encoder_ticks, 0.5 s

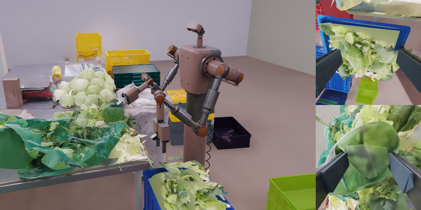R joints 125 -91 -122 -101 -6 74 76, 568 -95 149, 87 16 -47, -25 -68 -69, 57. L joints -113 -84 102 -110 -12 132 -20, 447 428 55, -1 3 -100, 5 -100 -3, 78. Camera 942 1740 825, -32 -88 -34, -94 34 0
3469,1009,664,900,1975,2889,2912,57,757,1093,3213,800,1909,3547,1822,78

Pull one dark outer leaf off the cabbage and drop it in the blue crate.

3492,1067,682,767,2078,2980,2844,54,757,1093,3213,800,1909,3547,1822,78
